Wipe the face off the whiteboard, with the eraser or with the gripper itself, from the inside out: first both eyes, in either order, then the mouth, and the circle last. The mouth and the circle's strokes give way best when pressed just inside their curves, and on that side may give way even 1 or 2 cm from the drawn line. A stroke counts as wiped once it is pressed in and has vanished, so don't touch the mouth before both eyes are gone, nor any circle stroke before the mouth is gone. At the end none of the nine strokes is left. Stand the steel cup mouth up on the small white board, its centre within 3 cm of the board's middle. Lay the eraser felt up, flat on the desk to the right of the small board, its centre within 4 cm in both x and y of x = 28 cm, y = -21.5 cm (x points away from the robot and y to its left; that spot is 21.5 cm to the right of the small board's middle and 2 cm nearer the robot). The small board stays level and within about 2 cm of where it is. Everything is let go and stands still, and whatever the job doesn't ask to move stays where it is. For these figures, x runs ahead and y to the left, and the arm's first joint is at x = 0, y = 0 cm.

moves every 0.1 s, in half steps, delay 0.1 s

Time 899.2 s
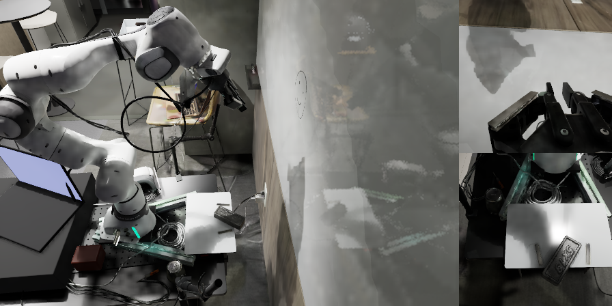C543 R512626443557581514485493599021e360609421

R602380492496522424487
R581406493496518440495
R565430493496516454500
R542460492498512473500
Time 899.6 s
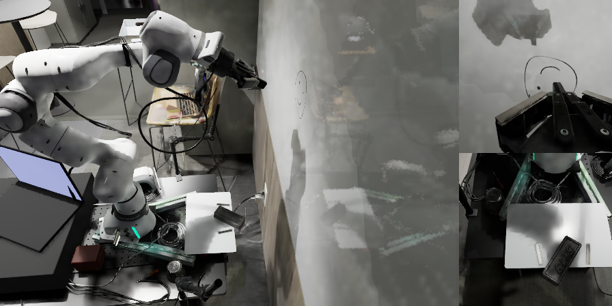C543 R529606443586550506493499600000e361609426

R523480491498508485500
R511490491499506494500
R505492493498504497500
R505494493498504497500
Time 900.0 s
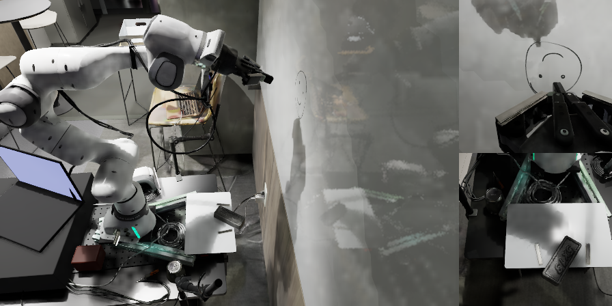C543 R532603443590544504495499600000e362608429

R505494493498504497500
R504496495
R502498496
hold
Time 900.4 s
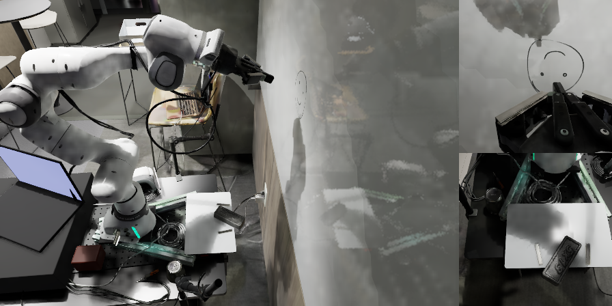C543 R532602442590543503497500600000e362608430

hold
hold
hold
R526514497
R549528493
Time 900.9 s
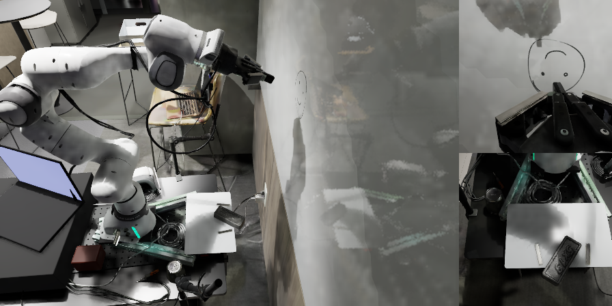C543 R533602442590543502497500600000e363608430

R581546488
R604558484
R605550486
R596536491
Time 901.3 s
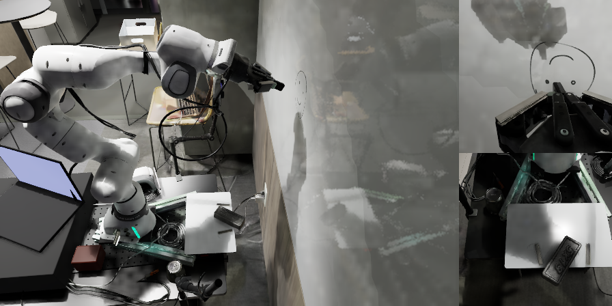C543 R542609440591542502498500600000e370603430

R574510497
R555492503
R537482504
R528482505
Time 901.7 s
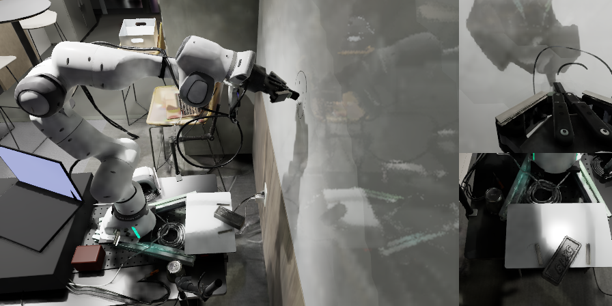C543 R552614439590543502498499600000e380599430

R523484503
R520486502
R520488502
R518488503
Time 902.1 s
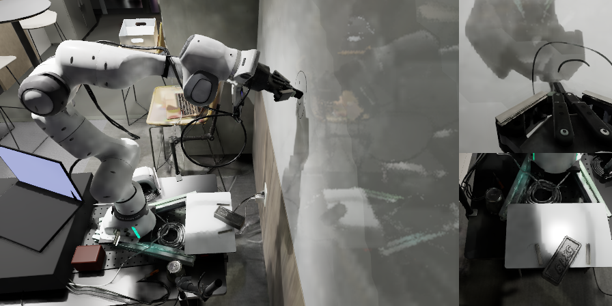C543 R555613439590543502498499600000e383598430

R520488502
R524488502
R524488502
R524488502
R524488502
R524488502
R524488502
R524488502
R524488502
R524488502
R499490514
R476492526
R477488564
R479484595
R493486576
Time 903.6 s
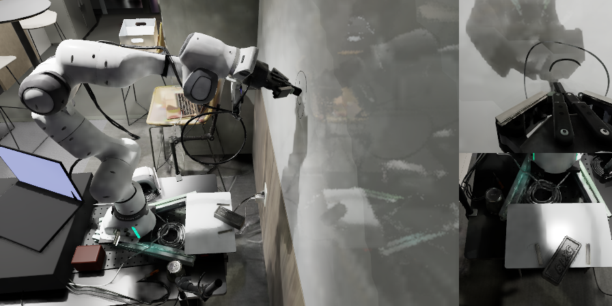C543 R554613445591542503497500600000e383599431

R508488542
R516488507
R519488493
R519490496
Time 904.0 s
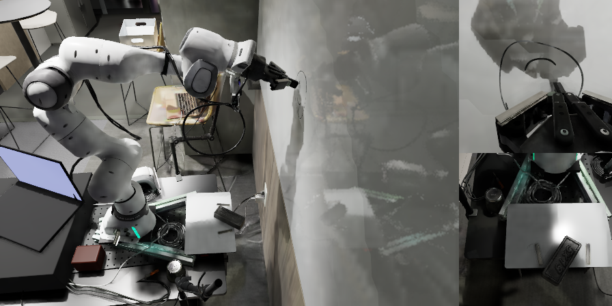C543 R553612452591541503497500600000e382599435

R517490502
R516490504
R518490503
R521490504
R524490505
R525490504
R528490505
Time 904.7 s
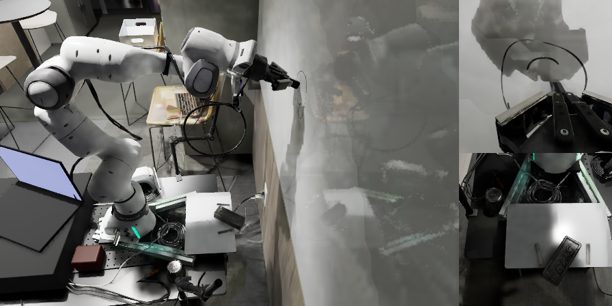C543 R554612452591541502497500600000e383599436

R503496501
R476502498
R480548477
R483594454
R486584460
R487558473
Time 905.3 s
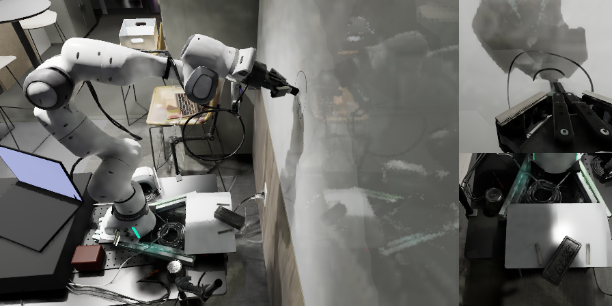C543 R554619448591542501499500600000e383599435

R490522494
R490500503
R491494505
R490494503
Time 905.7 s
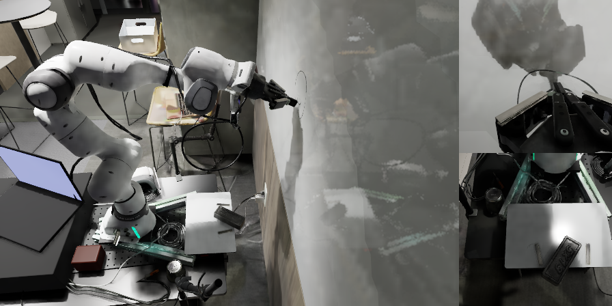C543 R553624446590543501499499600000e383599435

R492496502
R494498501
R494500501
R496502500
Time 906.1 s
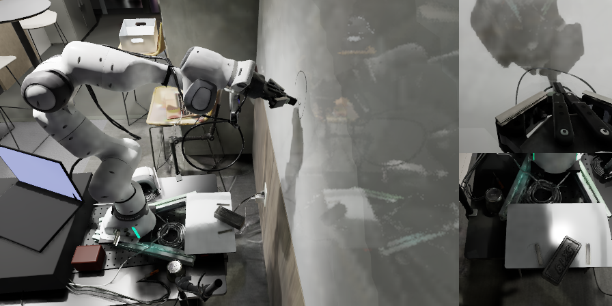C543 R553624446591542502497500600000e383599433

R496502500
hold
hold
hold
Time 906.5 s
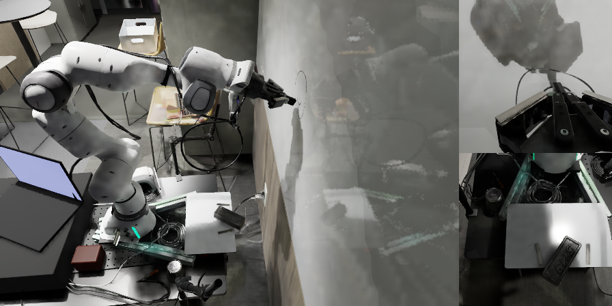C543 R552624446591542503497500600000e382599433

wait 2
R512500500
R521500500
R525500499
R528500500
R531498501
R531494501
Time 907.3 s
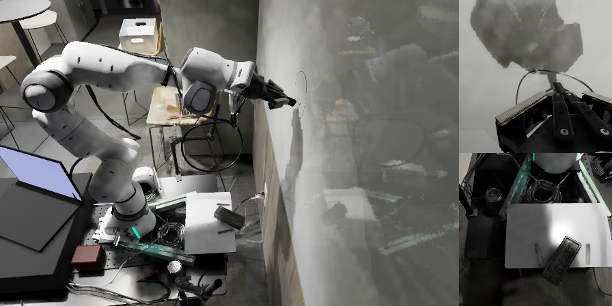C543 R553625446590543503497500600000e383599433

R532492500
R532490500
R532490500
R532490500
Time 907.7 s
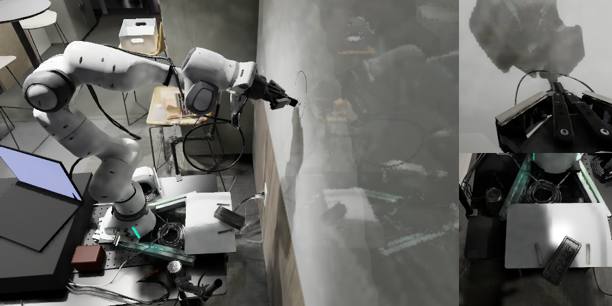C543 R554625446590543503497500600000e384598433

R530492499
R527492498
R524492498
R524492498
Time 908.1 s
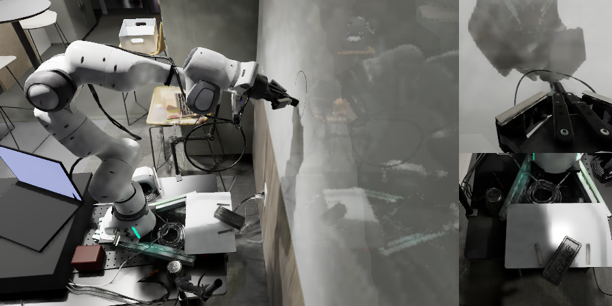C543 R555625447590543503497499600000e385598433

R524492498
R524492498
R524492498
R524492498
R501496497
R477502497
R479530487
R484556477
R502550480
R520532486
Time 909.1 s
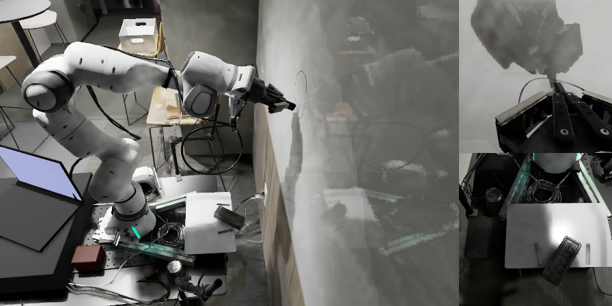C543 R552628445590544502497500600000e383599433

R527510494
R530498496
R530494496
R530492496
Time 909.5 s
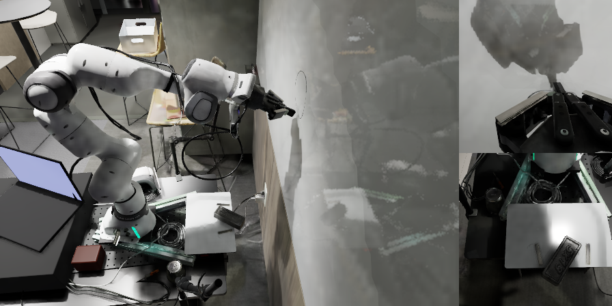C543 R553633444590544503497500600000e384598433

R532490495
R533488497
R533488497
R533488497
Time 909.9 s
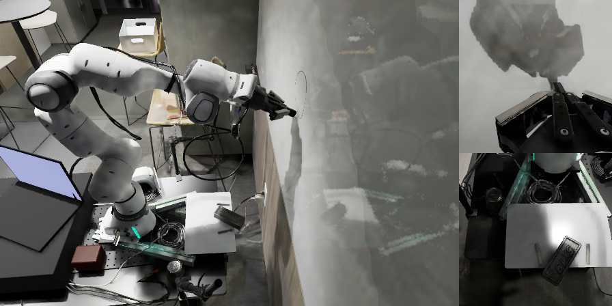C543 R554633444590544503497500600000e385598433

R531488498
R529490497
R527490498
R524490498
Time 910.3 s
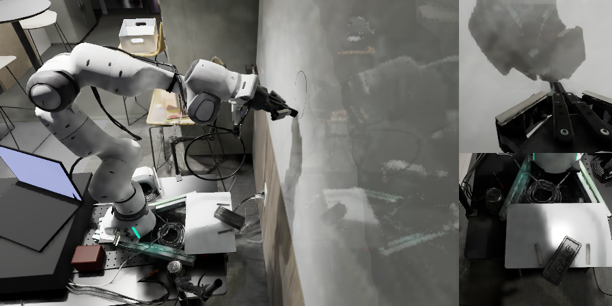C543 R555633444590544503497500600000e387598433

R524490498
R524490498
R524490498
R524490498
R500486488
R477482476
R480462445
R484446417
R501456433
R516474460
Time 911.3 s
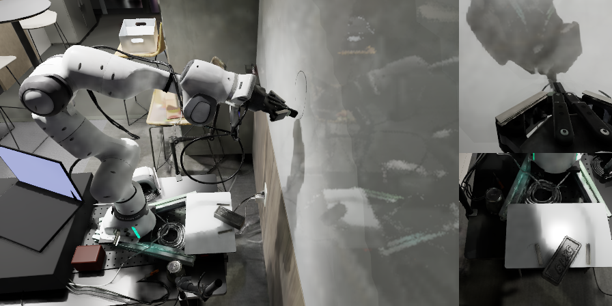C543 R553628436591542502498500600000e384598429

R526486492
R529494506
R532494507
R533494504
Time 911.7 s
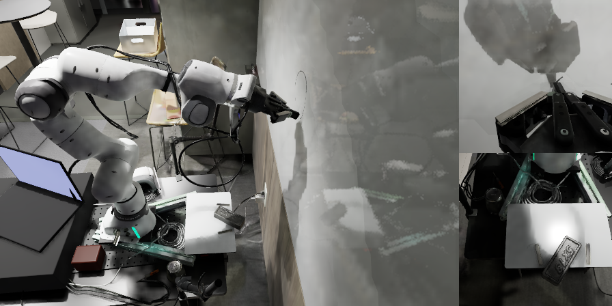C543 R553627432591542502498500600000e383598427

R532494503
R530494504
R529492502
R529492502
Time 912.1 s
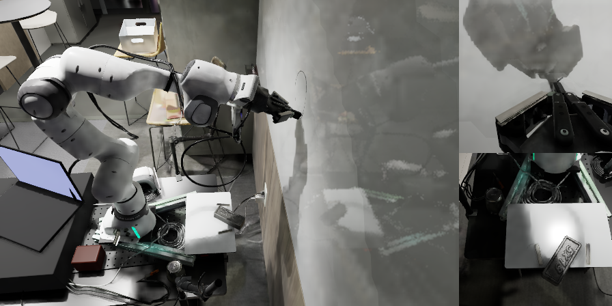C543 R555627433590543502498500600000e385598427

R527492503
R524492502
R524492502
R524492502
R524492502
R524492502
R524492502
R524492502
R501482502
R479470503
R476436507
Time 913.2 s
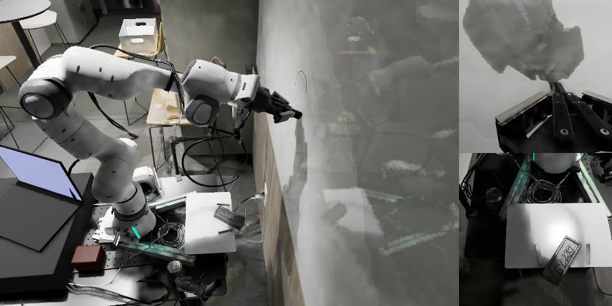C543 R555626433590543502498500600000e385598427

R477406513
R486388515
R496384516
R506412515
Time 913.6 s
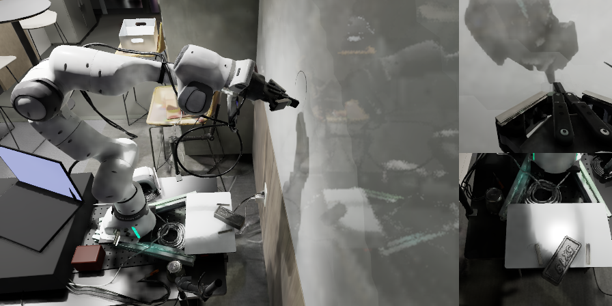C543 R551615434591542502497500600000e380599427

R516440512
R528468509
R538484506
R542492506
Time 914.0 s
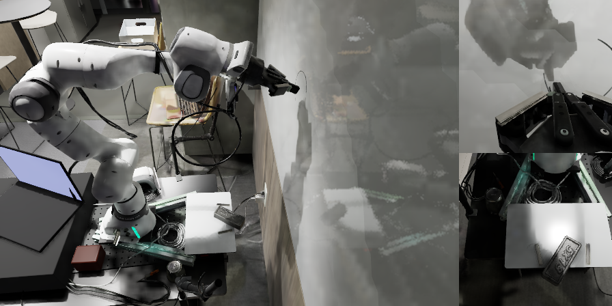C543 R550606435591542503497501600000e379600427

R541494504
R539494503
R534492503
R532490503
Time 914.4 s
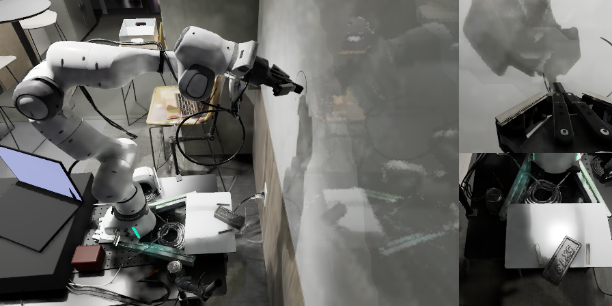C543 R553606435590543503496500600000e381599427

R531490501
R531490501
R531490501
R528490500
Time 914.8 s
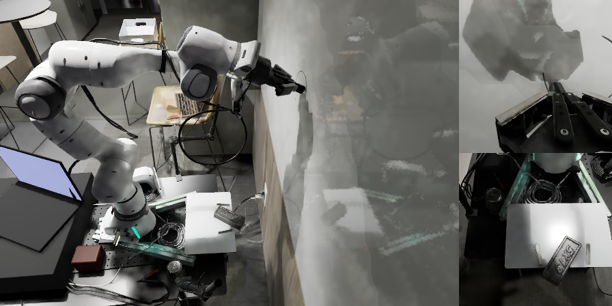C543 R554606435590543503496500600000e383598427

R526490501
R523490500
R523490500
R523490500
R523490500
R523490500
R523490500
R501492513
R477496525
R476496555
R478498577
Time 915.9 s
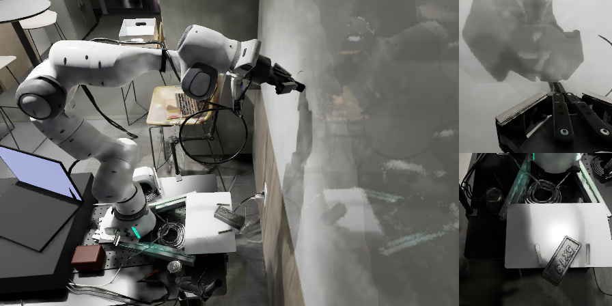C543 R554606438590543504495501600000e382598427

R484500588503506501500
R493504587501508502500
R502504559500508500500
R511500531500508500500
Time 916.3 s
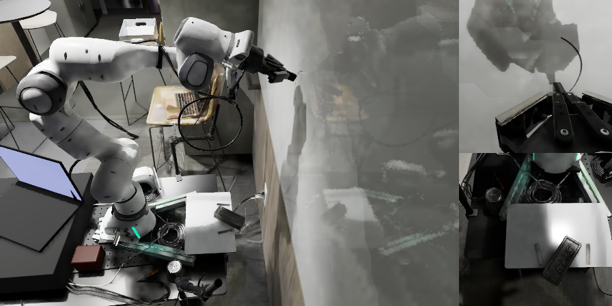C543 R550606453590543506494500600000e380599432

R524496505500508500500
R533492493500508500500
R537490492500508500500
R539490496500506500500
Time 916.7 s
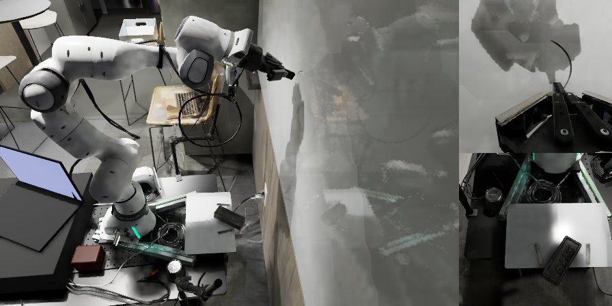C543 R550607456590543505494500600000e380600434

R537492497500506500500
R536492498502506499500
R533492497502506499500
R533490497
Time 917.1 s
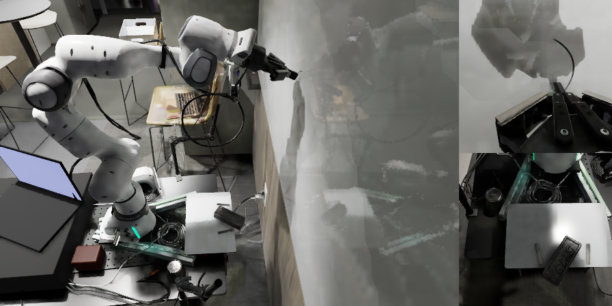C543 R553607456590543504495500600000e382599434

R531490498
R531488498
R530490499
R527490498
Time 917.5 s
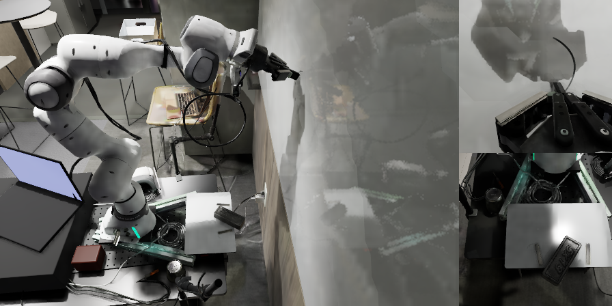C543 R554607456590543504495500600000e383599434

R526490497
R524490498
R524490498
R524490498
R524490498
R524490498
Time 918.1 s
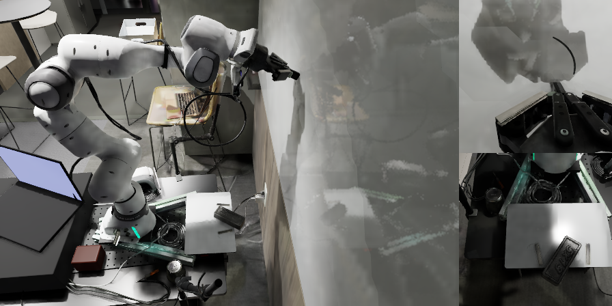C543 R554607456590543504496500600000e384599435

R524490498
R524490498
R500498500
R477506504
R478556526
R483604547
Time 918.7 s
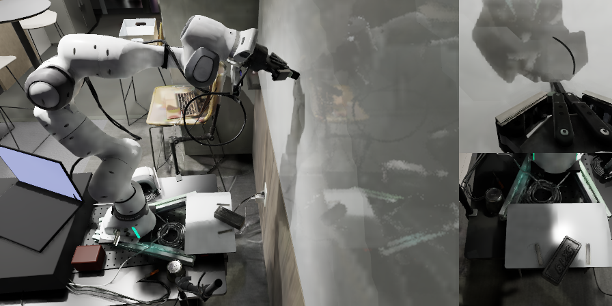C543 R554607457590543504496500600000e384599435

R498596540
R513566518
R519524496500504496500
R523502491501504495500
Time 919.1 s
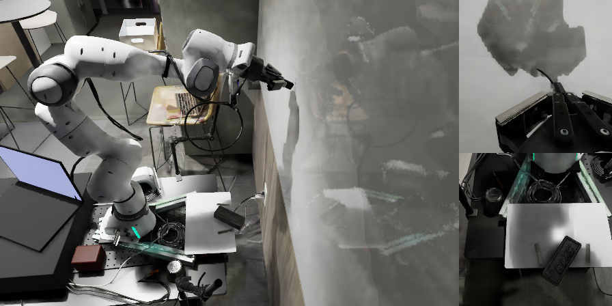C543 R552620463590544504496500600000e383599439

R522496494
R522496499
R522496501
R522494501
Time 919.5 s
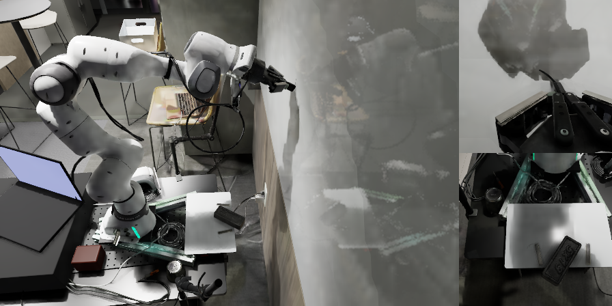C543 R554621462590544503497501600000e384599439

R523492503
R524492502
R524492502
R524492502
R524492502
R524492502
R524492502
R524492502
R524492502
R524492502
R501492502
R476492502
R461500500
R444508500
R424542488504504507514
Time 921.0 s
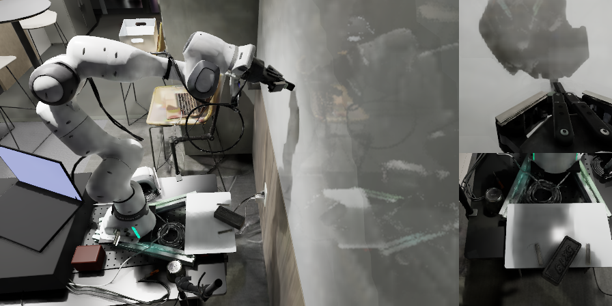C543 R552620462590543503497501600000e383600440

R410570480507508517510
R409610467510512533515
R416636458514516545506
R426654452516518551514
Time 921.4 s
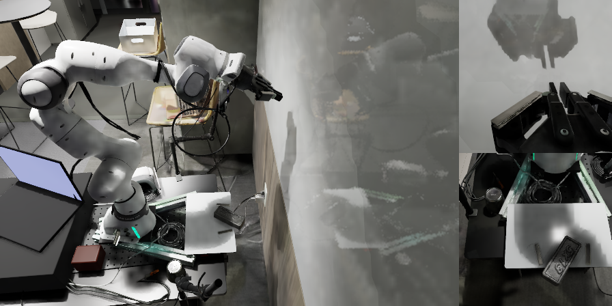C543 R544629461587550501499500600012e375602438

R435662452518520555508
R442664455517520557514
R446664458518520559508
R450664462518520559514
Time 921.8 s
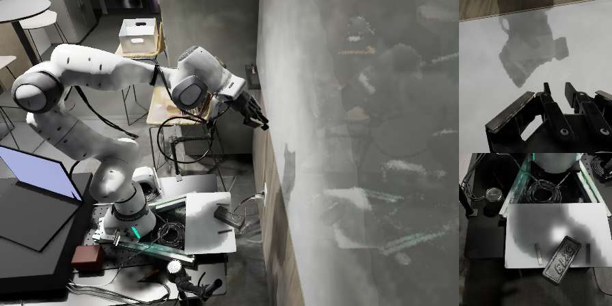C543 R533655452567574497510496599031e373603436

R453666462520520558508
R457666465521520560514
R457668465519520561508
R457666465519520561514
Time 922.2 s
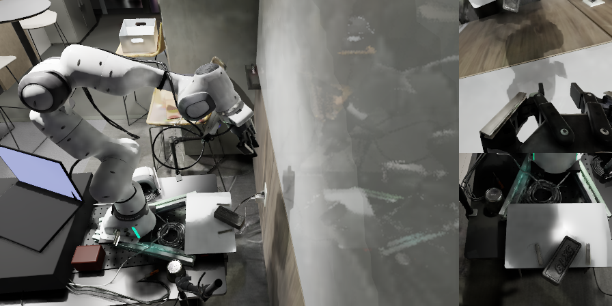C543 R524679445541591497521493598047e381600434

R459666466519522561508
R463664464517522562514
R464662461517522562508
R468660461515524563514
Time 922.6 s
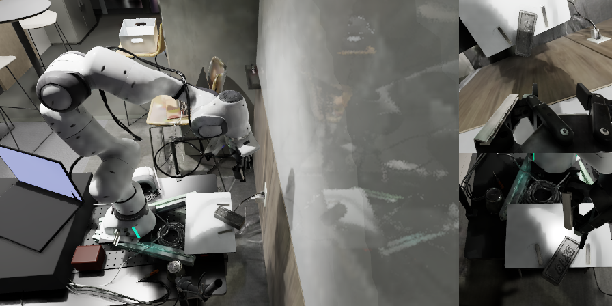C543 R516704439512599502531494595064e396596431

R471660461515524563507
R474658462514522561509
R476654466516522560500
R484626472512520549500
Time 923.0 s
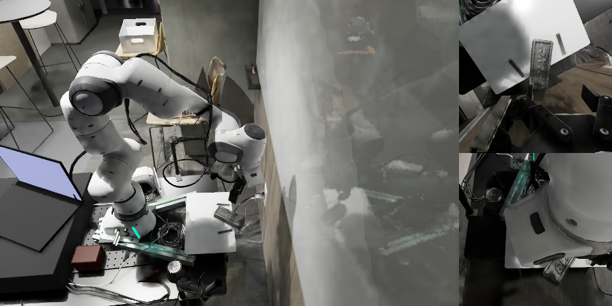C543 R508727433483598509541499591076e419596426

R492598479509516539500
R503556489505512525500
R507524496504508514500
R509504499500506507500
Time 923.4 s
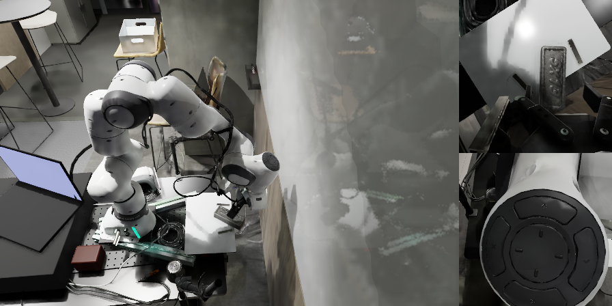C543 R505742429466593514545503589078e437601422

R506494499500506504500
R504494500499506503500
R502496499499506503500
hold
